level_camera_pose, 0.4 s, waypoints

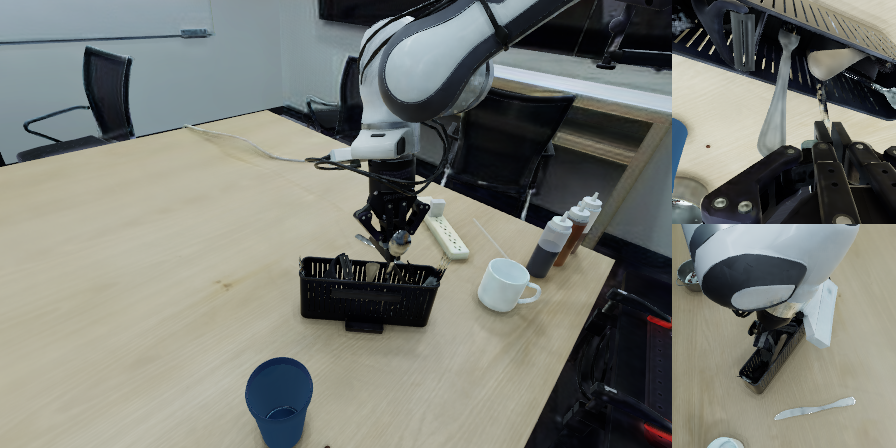R 116 370 445, 11 95 -28, 95 -2 31, 8. Camera 546, 3 58 82, 100 -5 0
R529592361511595472595498531008

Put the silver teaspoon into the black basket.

R528599362510595471595500531000
